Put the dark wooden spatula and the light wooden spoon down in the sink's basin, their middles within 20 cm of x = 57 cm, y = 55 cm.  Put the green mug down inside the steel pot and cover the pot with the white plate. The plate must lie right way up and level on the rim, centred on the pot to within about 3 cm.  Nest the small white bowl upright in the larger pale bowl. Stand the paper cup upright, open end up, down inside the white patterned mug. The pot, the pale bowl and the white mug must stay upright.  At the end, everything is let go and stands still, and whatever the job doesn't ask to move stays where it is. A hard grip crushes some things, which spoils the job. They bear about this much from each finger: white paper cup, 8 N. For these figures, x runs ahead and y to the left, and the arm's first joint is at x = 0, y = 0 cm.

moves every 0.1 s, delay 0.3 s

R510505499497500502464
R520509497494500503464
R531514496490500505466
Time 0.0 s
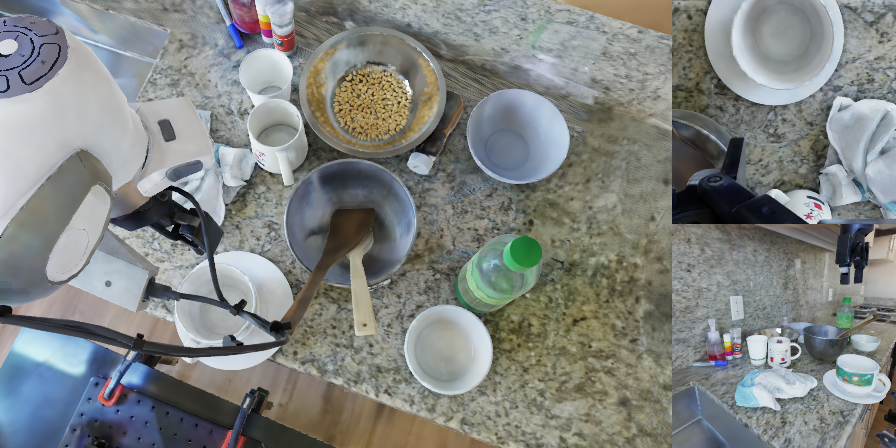C573 R451668296501600495408503538089e408584188

R541515496488499505476
R546514496486499506485
R547514496485499506495
R547513496484499506500
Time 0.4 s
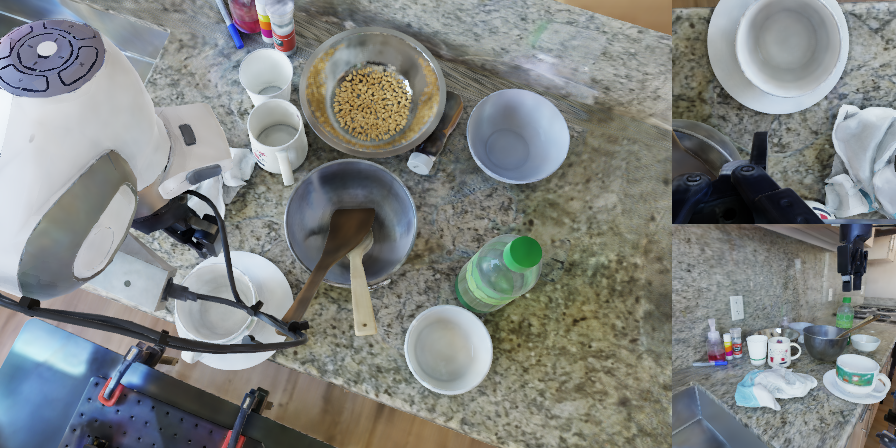C573 R454672295498600491408502539063e410582192

R547513496484498506500
R547512496484498506500
R547512496484498506500
R548512497484498507500
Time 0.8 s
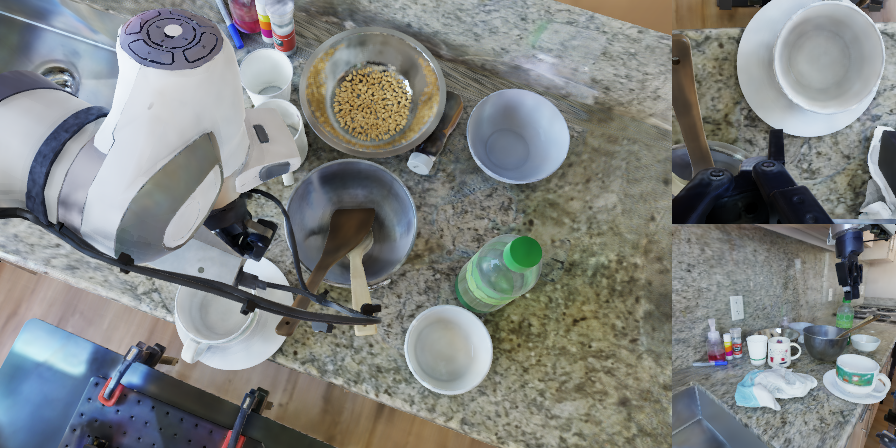C573 R466678293492598479408501539053e417580205

R547512497485499507500
R536507498488499505500
R531508497490499504500
R526507495491498503500
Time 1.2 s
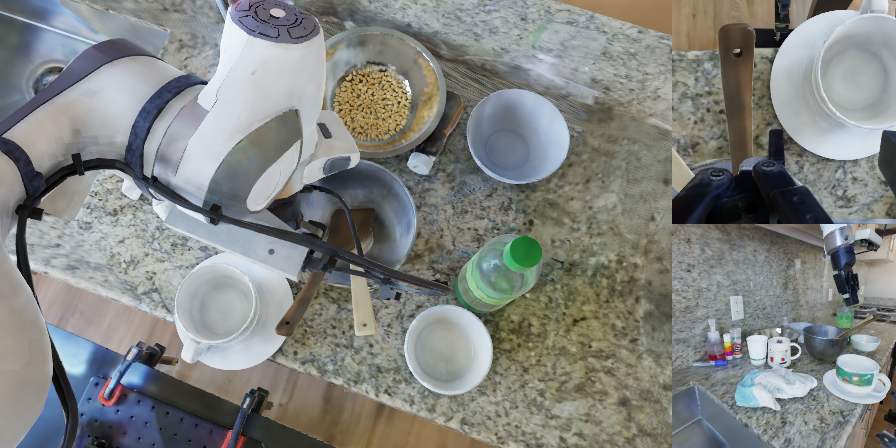C573 R479683292486593465408500539053e425580220

R524506494491498503500
R520504494493498503500
R516504493494498502500
R511504493496499501500
